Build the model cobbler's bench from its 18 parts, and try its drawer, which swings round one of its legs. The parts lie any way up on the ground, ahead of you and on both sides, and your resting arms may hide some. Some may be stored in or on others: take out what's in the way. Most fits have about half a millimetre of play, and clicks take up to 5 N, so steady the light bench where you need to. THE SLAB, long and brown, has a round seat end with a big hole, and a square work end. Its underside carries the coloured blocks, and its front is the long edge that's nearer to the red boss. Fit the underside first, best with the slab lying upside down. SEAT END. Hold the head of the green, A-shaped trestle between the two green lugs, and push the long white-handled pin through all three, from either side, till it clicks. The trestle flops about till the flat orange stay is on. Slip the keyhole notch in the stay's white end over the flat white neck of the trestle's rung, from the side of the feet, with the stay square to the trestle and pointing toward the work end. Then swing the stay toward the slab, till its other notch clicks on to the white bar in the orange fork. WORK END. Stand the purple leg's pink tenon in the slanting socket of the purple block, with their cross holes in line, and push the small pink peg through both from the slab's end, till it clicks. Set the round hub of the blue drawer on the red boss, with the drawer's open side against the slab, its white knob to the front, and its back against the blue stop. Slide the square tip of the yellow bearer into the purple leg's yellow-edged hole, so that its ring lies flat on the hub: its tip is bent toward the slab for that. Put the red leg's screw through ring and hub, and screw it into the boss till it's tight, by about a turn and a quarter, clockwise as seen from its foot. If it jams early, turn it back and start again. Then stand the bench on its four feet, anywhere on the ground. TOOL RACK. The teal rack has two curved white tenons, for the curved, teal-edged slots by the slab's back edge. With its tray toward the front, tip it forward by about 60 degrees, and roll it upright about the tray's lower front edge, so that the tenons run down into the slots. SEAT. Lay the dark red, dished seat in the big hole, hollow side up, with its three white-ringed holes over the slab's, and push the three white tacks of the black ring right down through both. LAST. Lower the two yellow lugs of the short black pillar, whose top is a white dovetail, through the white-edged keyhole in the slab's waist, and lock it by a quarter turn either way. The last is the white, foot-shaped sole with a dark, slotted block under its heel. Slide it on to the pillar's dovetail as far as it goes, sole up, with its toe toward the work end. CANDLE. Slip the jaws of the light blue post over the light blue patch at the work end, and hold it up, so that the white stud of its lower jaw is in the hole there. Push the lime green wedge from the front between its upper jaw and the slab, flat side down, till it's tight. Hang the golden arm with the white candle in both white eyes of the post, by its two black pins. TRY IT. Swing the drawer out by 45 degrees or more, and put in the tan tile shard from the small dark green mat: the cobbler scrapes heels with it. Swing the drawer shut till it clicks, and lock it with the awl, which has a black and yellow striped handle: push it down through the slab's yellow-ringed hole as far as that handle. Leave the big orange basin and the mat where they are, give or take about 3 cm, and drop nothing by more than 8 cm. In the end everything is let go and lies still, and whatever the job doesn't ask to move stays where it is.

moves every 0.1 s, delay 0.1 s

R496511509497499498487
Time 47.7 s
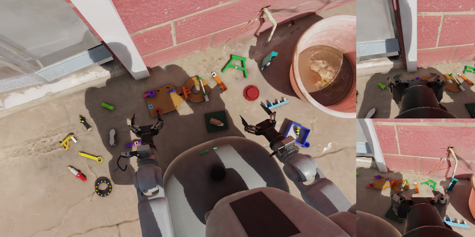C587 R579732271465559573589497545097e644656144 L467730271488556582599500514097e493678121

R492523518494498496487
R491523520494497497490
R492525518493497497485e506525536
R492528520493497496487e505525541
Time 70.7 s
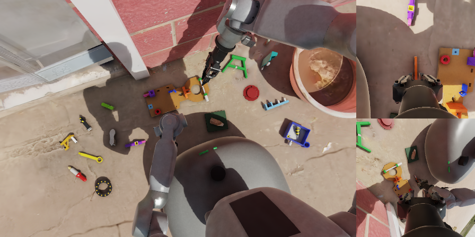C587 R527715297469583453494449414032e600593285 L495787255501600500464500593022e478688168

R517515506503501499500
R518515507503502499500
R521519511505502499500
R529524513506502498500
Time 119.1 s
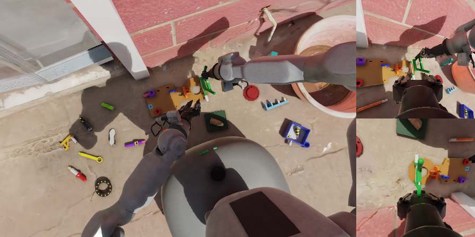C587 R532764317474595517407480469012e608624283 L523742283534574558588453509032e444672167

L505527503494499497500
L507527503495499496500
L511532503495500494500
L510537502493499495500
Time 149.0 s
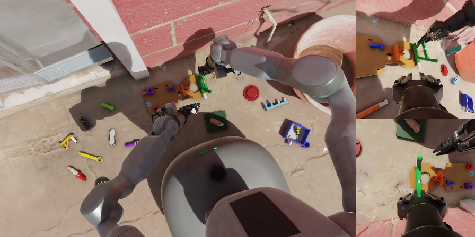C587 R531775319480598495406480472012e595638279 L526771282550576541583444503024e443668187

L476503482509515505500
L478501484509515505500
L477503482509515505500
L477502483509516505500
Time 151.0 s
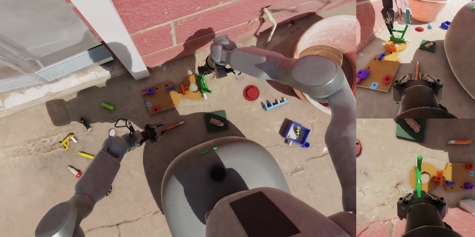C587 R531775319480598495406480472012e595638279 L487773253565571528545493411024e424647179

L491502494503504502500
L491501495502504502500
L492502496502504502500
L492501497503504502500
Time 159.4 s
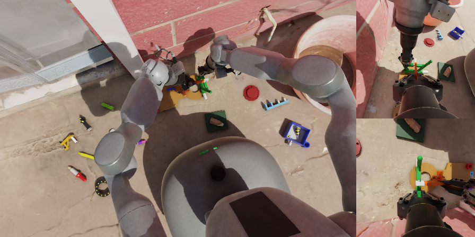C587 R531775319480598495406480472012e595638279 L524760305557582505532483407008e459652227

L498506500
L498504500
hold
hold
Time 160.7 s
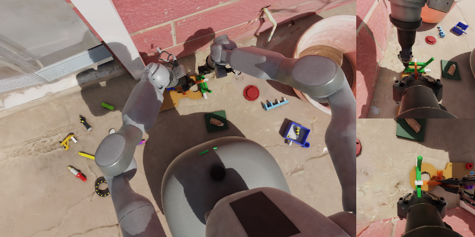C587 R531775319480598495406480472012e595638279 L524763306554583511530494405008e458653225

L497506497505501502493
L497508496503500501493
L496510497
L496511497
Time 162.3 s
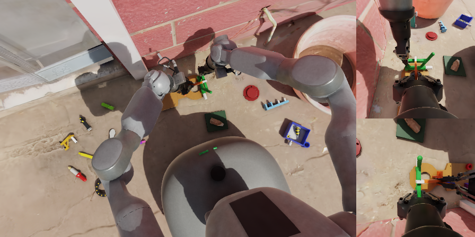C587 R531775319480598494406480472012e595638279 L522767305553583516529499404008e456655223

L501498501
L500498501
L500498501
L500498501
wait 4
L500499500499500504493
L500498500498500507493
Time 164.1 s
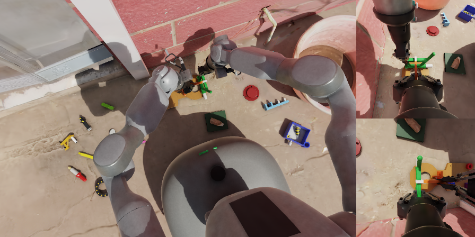C587 R531775319480598495406480472012e595638279 L522767305542590513529500404008e458653226

L499503499
L499503499
L499503499
L499502499
L499502499
hold
L500506499499500500493
L500510500
L499513500
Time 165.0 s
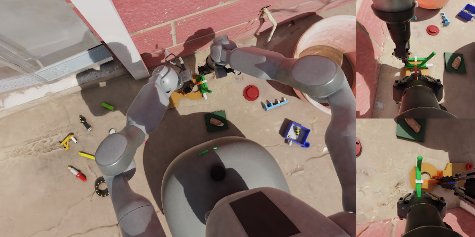C587 R531775319480598495406480472012e595638279 L522769305542590512529499404008e459653226

L500513500
L501513500
L501512500
L501508500
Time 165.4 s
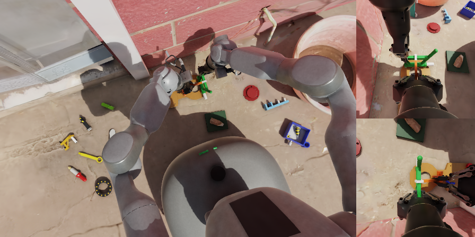C587 R531775319480598495406480472012e595638279 L522773305542590512529499404008e463655227

L501506500
L501507500
L502507500
L502506500
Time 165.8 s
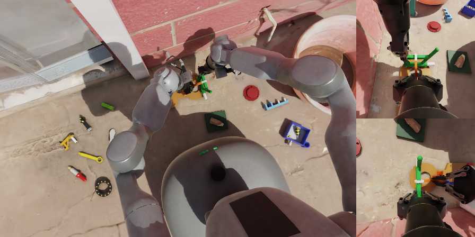C587 R531775319480598495406480472012e595638279 L523776306542590512529499404008e465656227

L502505500
L502506500
L502507500
L502506500
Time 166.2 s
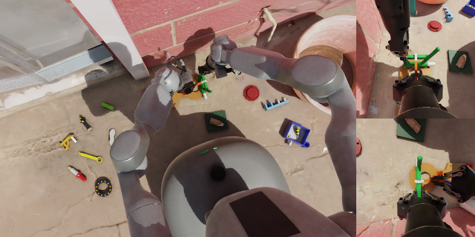C587 R531775319480598495406480472012e595638279 L523777306542590512529499404008e467657228

L501505499
L501504499
L501504499
L501504499
L501504499
L501504499
L501504499
L501504499
L501504499
L501504499
L501504499
L501504499
L501504499
L502505498
L503506497
L503506497
L503506497
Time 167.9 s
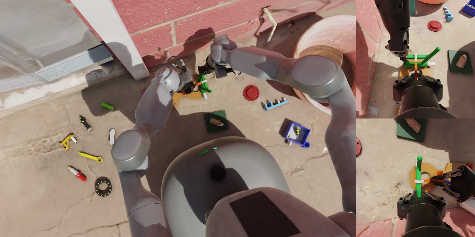C587 R531775319480598495406480472012e595638279 L523777306542590512529499404008e468657228

L503506497
L503506497
L503506497
L503506497
L503506497
L503506497
L503506497
L503506497
L503506497
L503506497
L503506497
R500500499500500500515 L502503498500500500516
R500500499500500500515 L500501499500500500516
R501500500500500500513 L500500499500500500512
R504500504 L499497502
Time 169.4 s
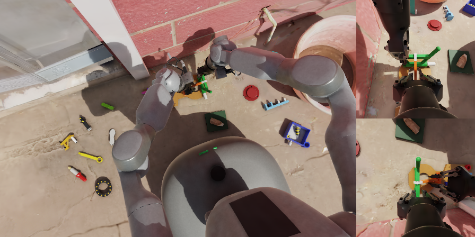C587 R530774318480598494406479472023e595638279 L524778305542590512529499404020e468657228

R504500505 L499497502
R503501504 L500498502
R503500504
R502500502
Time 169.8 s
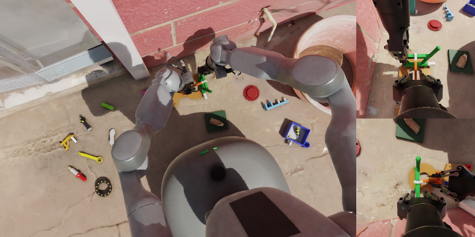C587 R531774318480598494406479472025e595638279 L523778305542590512529499404022e468657228

L500498501
hold
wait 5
R502488500 L498496499
R505477501 L496491499
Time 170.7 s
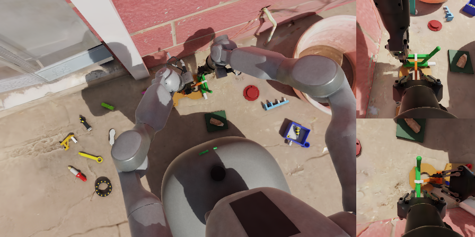C587 R532773319481598495406480472025e597636280 L523777305542590512529499404022e466657227

R503466500499503501500 L495486499
R501464497498506500500 L496483498
R498475496499504501500 L498488498
R492480493497508501507 L495486498
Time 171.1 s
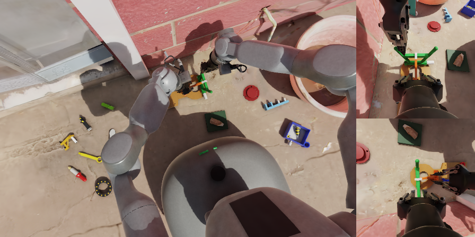C587 R533761320480598496405480478025e604628283 L520772305542590512529499404022e460654226

R491480489495515500507 L491481496500500500500
R486476491496518500509 L482485497503500503500
R487479491496518500506 L480493496505500505500
R488484489495517501508 L478501492505499507500
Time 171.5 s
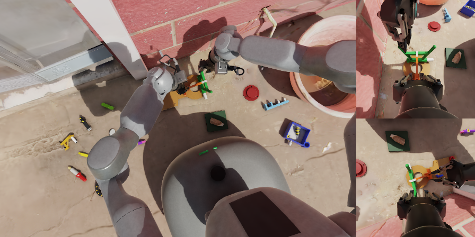C587 R531754317481598495402481500034e607625283 L514767305539591515530503405022e453651223

R488486490495517501506 L475504492505499507500
R488488491495517500508 L476504491505500507500
R487490491496517500505 L474505490505499507500
R487494491496517500508 L475505490505499507500e486502482
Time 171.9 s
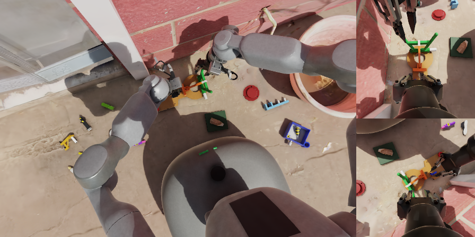C587 R527749315480598494405482527042e608625283 L503768303529593523531514406022e445650218

R488497488495517500505 L475506489504499508500
R488500489495517500508 L477505491505499507500
R487502489495517501506 L476504493506500507500
R486506489495517501508 L473506490505499507500
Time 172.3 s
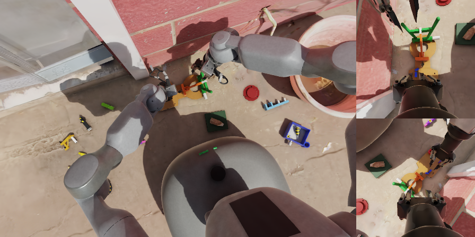C587 R524749312478597493416485552050e608627283 L491769301518593531531525408022e440650212

R487508489495517500505 L474506490504499507500
R486510490495517500508 L475506491504499507500
R487512491496518500506e496521493 L474506491505499507500
R487516491496518500508e495524491 L474506490505499508500
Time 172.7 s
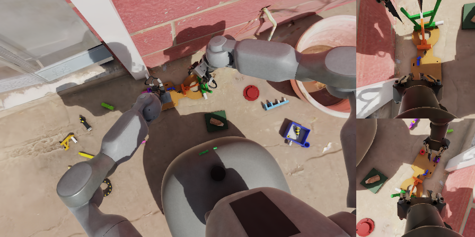C587 R520753309477597493432490573059e607633281 L479770299507592539530535411022e436649206

R486517490495518501505 L473506490505499508500
R486518493496516500508 L477505491505499506500
R489517494496514500506 L479506491503499506500
R489514494497511501500 L484505492502500505500
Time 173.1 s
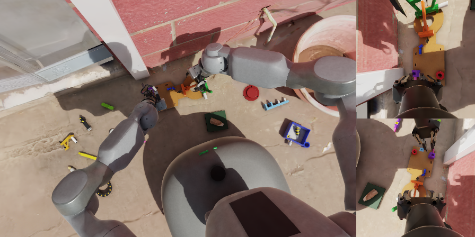C587 R517760306476597493453495588067e605641278 L468771297497589546528545415022e433649201

R492512496498509500505 L489504495502500503500
R493510496498507500505 L490504494502499503500
R492508496498505501500 L492504495502500503500
R494507497499505501500 L494503496
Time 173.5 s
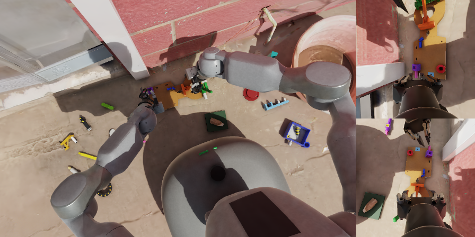C587 R514766304475597493464498593073e602646275 L463772295491586549526550417022e432650199

R495506497499505500500 L494503496501500502500
R495506496498504500500 L493503496
R494506497499504500500 L494504495500500502500
R495505498499503500500 L495503497
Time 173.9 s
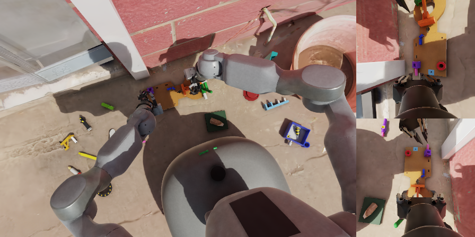C587 R514768304476597493471499596074e601648274 L460772295489586551525552418022e431650198

R495502497 L499503497
R496499498 L500503497
R497499498 L500503497
R497499498 L500503497
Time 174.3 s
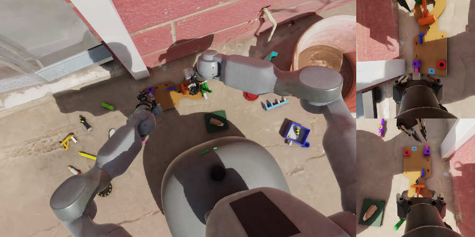C587 R513769304476597493472500596074e600649274 L459772295489586551525552418022e431650197

R497499498 L500503497
R498500498 L500502498
R498500498
hold
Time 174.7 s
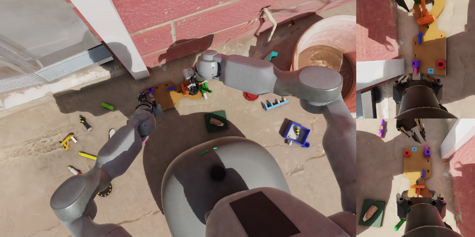C587 R513769304475597493472500596074e600649274 L459773294489586550524552418022e431650197

hold
hold
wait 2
R498509499 L498507505
R496517499 L497513508500499500500
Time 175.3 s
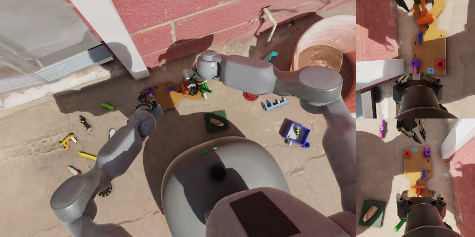C587 R512769303475597493472500596074e599649273 L459774294489586550524552418022e432651198

R496520499 L497515508
R498514501 L498511505
R499511501 L497507506
R500510502 L498506506
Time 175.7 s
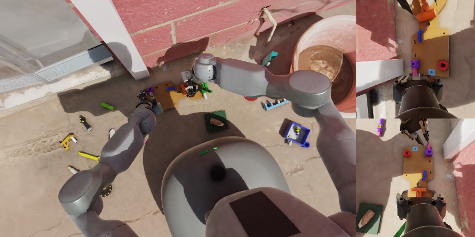C587 R510775302475596492472500596074e595653271 L458779297488586550524552418022e435653200

R501510501 L499506505
R501509501 L500505504
R501507501 L499504504
R500507502 L500504504
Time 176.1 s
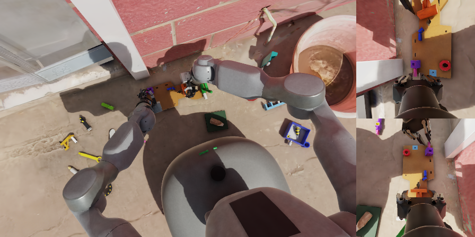C587 R509778302475596492472500596074e592654270 L458781298488586550524552418022e437655201

R500507502 L500505504
R501506501 L500503504
R502504501501500500460 L500501503500499499478
R502502502501500500460 L500499502500499499478
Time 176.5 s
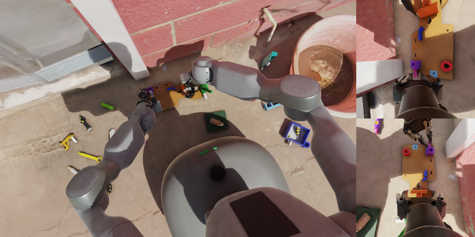C587 R509780302475596493472500596069e591655269 L457783299488586550525552418017e438656202

R503501501500500500460 L502499501500500499488
R503501501500500500460 L502499501500500499489
R503501501500500500460 L502499501500500499489
R502501501500500500460 L501499501500500500489
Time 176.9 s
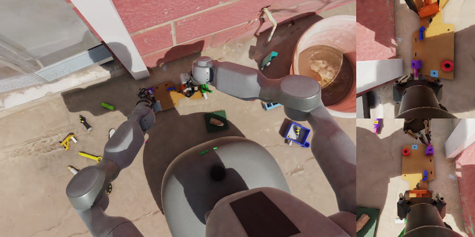C587 R509780302474596493472499596060e591655269 L457783299488586550525551418012e438656202

R502501501
R502501501
R502501501
R502500501
R502500501
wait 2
L498500500
L496499499499500501490
L494499498499500502490
L492499498
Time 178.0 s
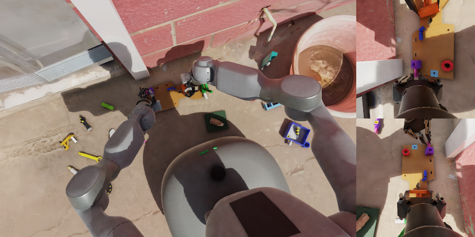C587 R509780302474596493471500596060e591655269 L458782299488586549525551417012e438655203

L488500497500499502490
L484500496
L480500495
L477500494
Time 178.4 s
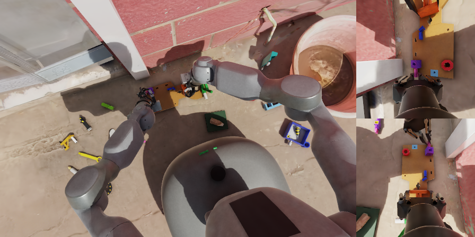C587 R509780302474596493471500596060e591655269 L456782299488586549525551417012e438655202

L482501495
L489501498
L487501497
L485500496
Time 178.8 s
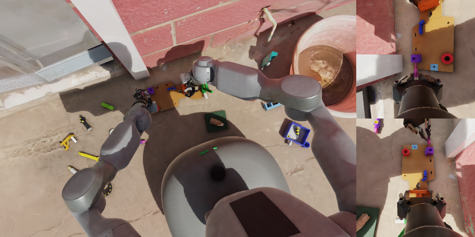C587 R509780302474596493472500596060e591655269 L452782298487586549525551418012e436654201

L486500496
L488501496
L491501497
L493501497
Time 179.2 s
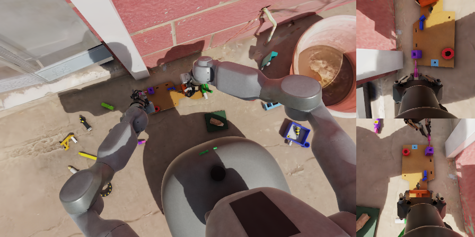C587 R509780302474596493472500596060e591655269 L449782297487586549525551418012e435653200

L495501498
L496502498
L496502498
L496501498
L498501498
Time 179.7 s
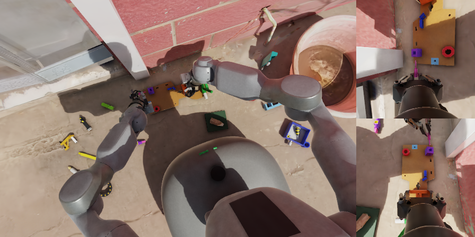C587 R509781302474596493472500596060e591655269 L448782297486586549525551418012e435653200

L498501499
hold
hold
hold
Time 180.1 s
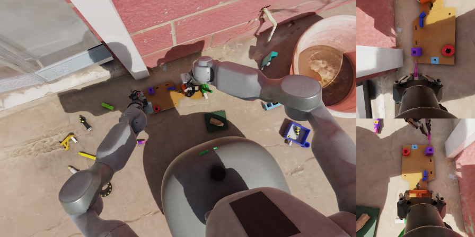C587 R509781302474596493472500596060e591655269 L447782297486586549525551418012e435653200

hold
L498496491492500500490
L495491483485499499490
L493483486484498498490
L494484484483498498490
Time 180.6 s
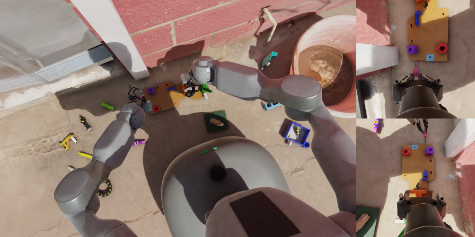C587 R509781302474596493472500596060e591655269 L446781291487592536526538411012e433649203

L494486482482499498490
L493486483483499498490
L493487485484498499490
L493490487486498499490
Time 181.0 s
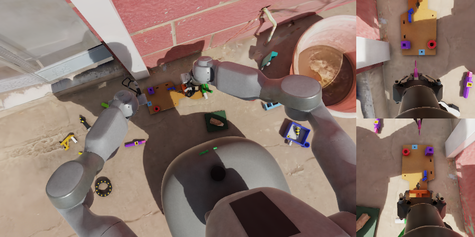C587 R509781302474596493472500596060e591655269 L444775283489599511528513405012e433642209

L496492493491499499490
L495500497495499500490
L499507499
L501509499
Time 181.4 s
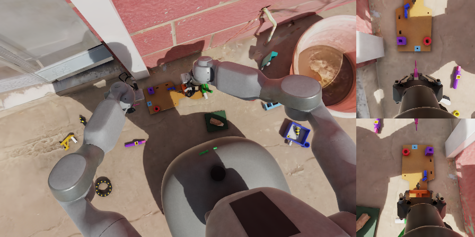C587 R509781302474596493472500596060e591655269 L442774280489599499529502404012e435641214

L500509497
L501508499
L501508500499500499490
L501507499
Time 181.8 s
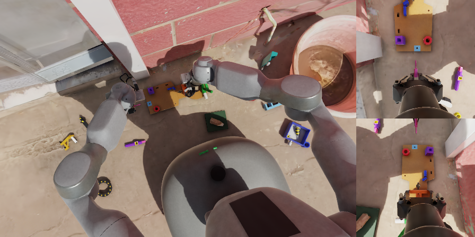C587 R509781302474596493472500596060e591655269 L442777279490599498529501404012e437642214

L500504499
L501502499
L502500500
hold
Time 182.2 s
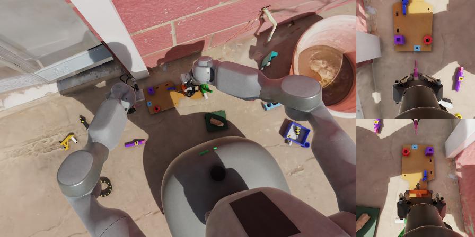C587 R509781302474596493472500596060e591655269 L442778279490599497529501404012e438644215

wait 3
L501506500
L500511500
L500513500
L499509500
L499507501
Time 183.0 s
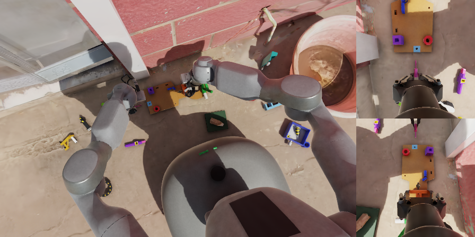C587 R509781302474596493472500596060e591655269 L442782279490599497529500404012e440646216

L500507501
L500507501
L499506500
L499506500
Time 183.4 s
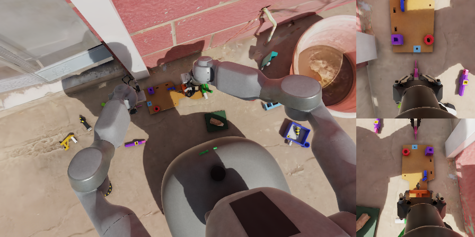C587 R509781302474596493472500596060e591655269 L442785279490599497529500404012e442648216

L500504501
L501501501
hold
hold
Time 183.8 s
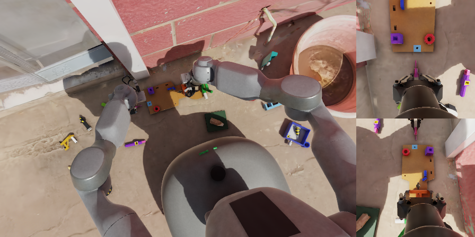C587 R509781302474596493472500596060e591655269 L442786279490599497529500404012e443648217

hold
L501500501500500499515
L501500501500500499515
L500500500499500500513
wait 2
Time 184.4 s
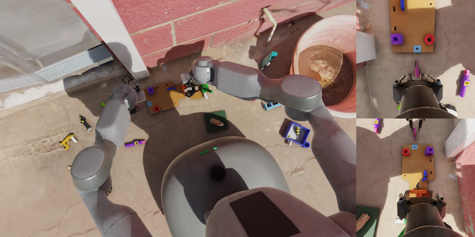C587 R509781302474596493472500596060e591655269 L442786279491600497529500404026e443649217

L498500500
hold
hold
hold
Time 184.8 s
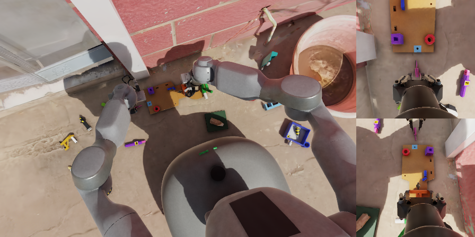C587 R509781302474596493472500596060e591655269 L442786279491600497529500404026e443648217

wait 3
L501487500
L502473501
L501467492502500496500
L501469480503501491500
